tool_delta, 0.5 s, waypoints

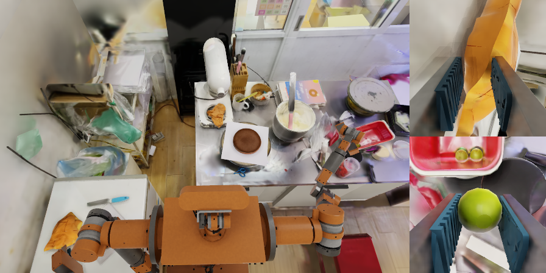R 815 1200 605, 56 81 16, 22 3 -97, 26. L -667 1298 71, -53 55 65, -35 -84 42, 22. Camera 1368, 1 88 48, 100 -1 0

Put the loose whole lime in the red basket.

R602481570504512491493 L500500500500500500499
